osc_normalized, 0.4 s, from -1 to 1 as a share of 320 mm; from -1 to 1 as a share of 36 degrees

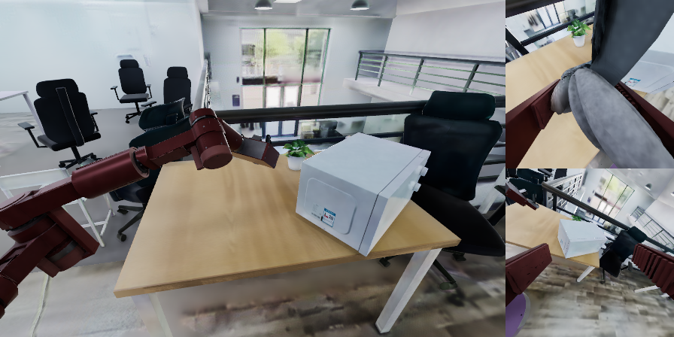R 223 -477 626, 91 1 -40, 20 -89 41, 92. L 691 -26 335, 65 -40 -64, -52 -85 0, 55. Base. Head 0 30. Camera 95 -1 656, 86 0 -50, 0 -100 0

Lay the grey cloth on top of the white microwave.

[0.000, 0.000, 0.000, 0.000, 0.000, 0.000, -1.00, 0.000, 0.000, 0.000, 0.000, 0.000, 0.000, 0.69, 0.058, -0.020, -0.042, 0.000, 0.000]
